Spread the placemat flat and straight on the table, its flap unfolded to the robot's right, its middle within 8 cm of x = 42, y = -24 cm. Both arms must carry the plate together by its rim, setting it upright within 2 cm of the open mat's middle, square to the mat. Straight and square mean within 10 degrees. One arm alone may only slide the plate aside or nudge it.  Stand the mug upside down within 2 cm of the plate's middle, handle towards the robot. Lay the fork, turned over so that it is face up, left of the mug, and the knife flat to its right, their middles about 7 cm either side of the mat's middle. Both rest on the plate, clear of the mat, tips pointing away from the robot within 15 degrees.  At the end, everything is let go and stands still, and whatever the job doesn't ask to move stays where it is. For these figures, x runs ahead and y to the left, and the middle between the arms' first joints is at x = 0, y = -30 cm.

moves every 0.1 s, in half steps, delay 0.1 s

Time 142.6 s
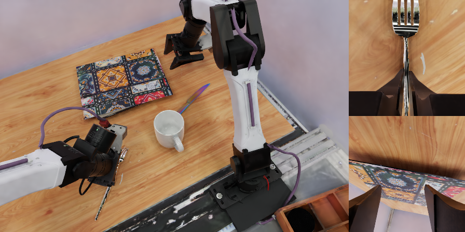C556 R491667419470595512530522407064 L451680317509592538596502473007

L501494503
hold
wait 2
R500516500496500500500 L498502499
R500534500492500498500 L498504499
R495562497487500495500 L498504499500498500522
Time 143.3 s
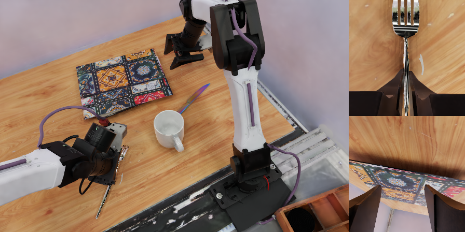C556 R491667419470595512530521407064 L451679317510591540596501473007

R489584494482500495500 L498502499500498500522
R470564488488504496500 L498502499500500500520
R450534482494506499500
R432502475502512501500
R423492465502518501500
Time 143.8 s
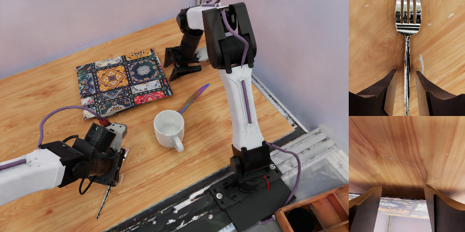C556 R489680416473596503530511405064 L451679317510591540596501473028

R434486467504522502500 L497490501
R442486469503522499500 L499478502
R461486484504518500500 L499462502
R477486497504514500500 L499448502
R499472506506510501500 L493422510501490494500
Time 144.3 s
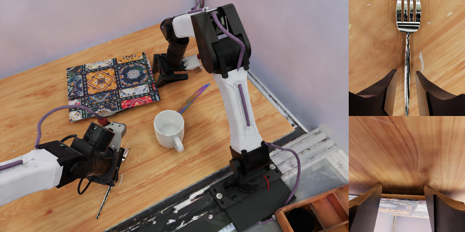C556 R479681409473596504523511403064 L451677317510591540596501473028

R513458509511506501500 L484404516506482485500
R525418509528500504500 L466424538512460465500
R534376509545494506500 L452452560517442448500
R532368508567474511489 L445482577519428435507
R527378513586456513489 L451504583521426427507
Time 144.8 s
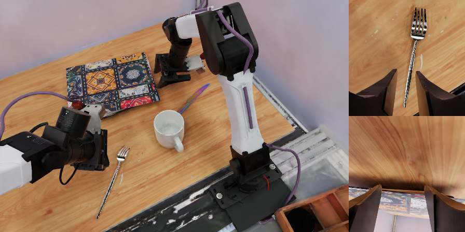C556 R482675407472595511523518404063 L446663323515585551599488491029

R523412508596442511483 L464500592526426423508
R518438505600436509490 L469484604535424419500
R512440511603432511485 L468472614540424417505
R507426517609430513491 L465472615542422418500
R500410521611430514486 L460476617540422417505
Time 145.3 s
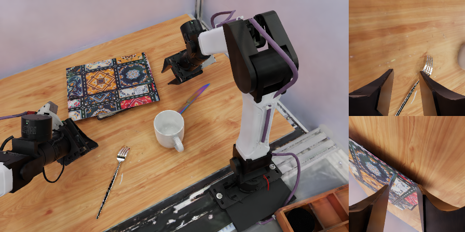C556 R490668401459582540547556432039 L435666337517569570580449531038

R497404519611430514491 L454480614540422417500
R490410518595440513491 L448482613539420419505
R487418516580450512500 L440480611541418420500
R482428517559466509500 L447502594535432435500
R481436515543476509500 L452524576529446450500
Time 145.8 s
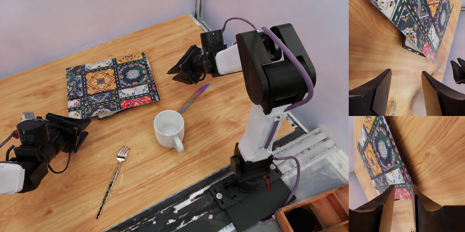C556 R493663401440558555558579479026 L429667355506550586531417546044

R483444514530484507500 L462534552523464469500
R487450511524490506500 L472534539518478483500
R489456508519492506500 L478510529516486491500
R491456509518494505500 L480496524515490494500
R493462508515494506500 L482490520511492497500
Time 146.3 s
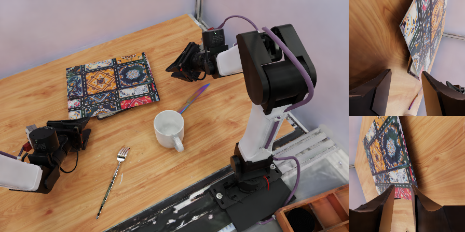C556 R492659402436552556558581491026 L426674361499544590510410543044

R494474506512496504500 L484494516508494498500
R495488504505498503500 L484502512504494497500
R498498504 L484504512503494499500
L485506510
L491502509
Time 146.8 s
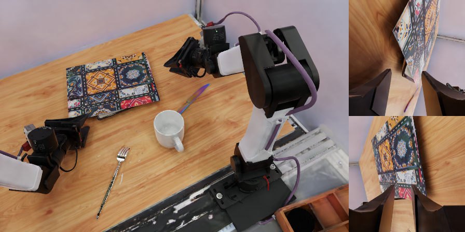C556 R491655403433546558556583498026 L425673363497541591508409541044

L498496508
L501492507
L500496504
hold
hold
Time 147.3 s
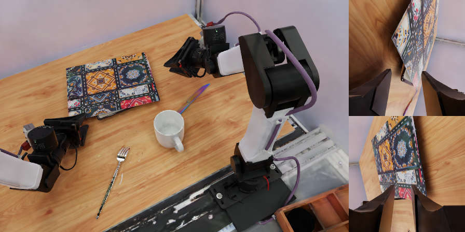C556 R491655403433546558556583498026 L424673364496540592507409540044

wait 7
L504502502502492501500
L505502507503484504500
L509502516505466507500
L515498526509452512500
L509494541513458509500
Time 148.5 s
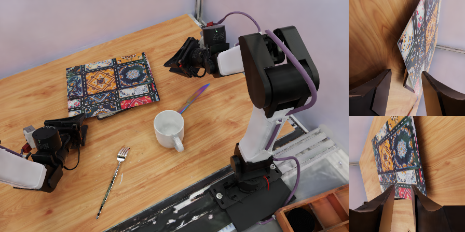C556 R491655403433546558556583498026 L423675366487539591506409540044

L491494550515466506500
L467494557515474501500
L462492561516482500500
L468490555514490499500
L474492547512494499500
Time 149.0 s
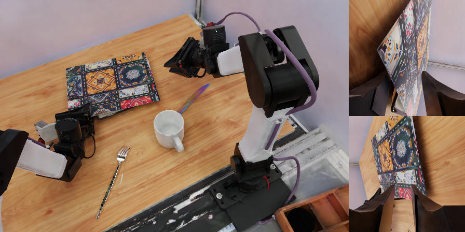C556 R491655403433546558556583498026 L424675377472531591503406533044

L487492527507498499500
L499494515
L504492505501492503496
L504490500502482505500
L503482499501456510482
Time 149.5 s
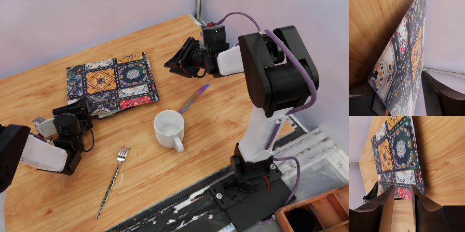C556 R491655403433547558556583497026 L420674382468527591501404529043

L501480494498436512485
L506484489496436512483
L496494482494442511493
L479512475491456509495
L478524474489470508500
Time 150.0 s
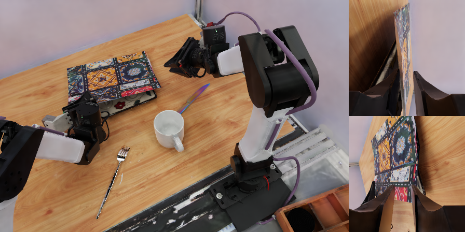C556 R491655403433547558556583498026 L423667384444522580498403525021

L485522478490482506479
L492516485491490504479
L497512489494494503488
L498508492494496503500
L496488498492498502500
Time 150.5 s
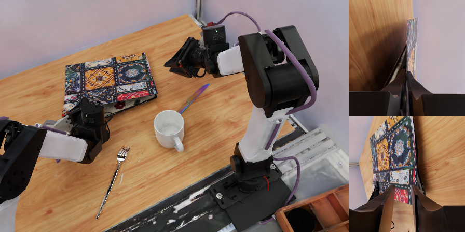C556 R491655403433547558556583498026 L419669382436523573497404528002

L496468503490500501500
L486434513483506502499
L478400520480510503499
L467378536484520500499
L455370550490526497499
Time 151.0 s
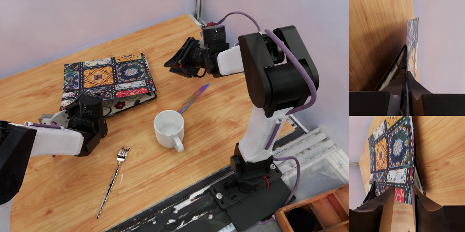C556 R491655403433547558556583498026 L418664384436527571498406534002

L443384555493538496499
L439402554493550496499
L439412545493566496499
L442408537498578495499
L450406516504588493499
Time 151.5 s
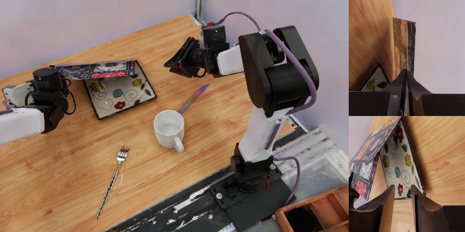C556 R491655403433547558556583498026 L401650393449535578500409541002

L462406498508596493499
R491506509499492502500 L480414478512602495499
R482512517499486502500 L493418467514604496499
R464526533497472505500 L506424460515606497499
R450536539498458508500 L513426455517606498499
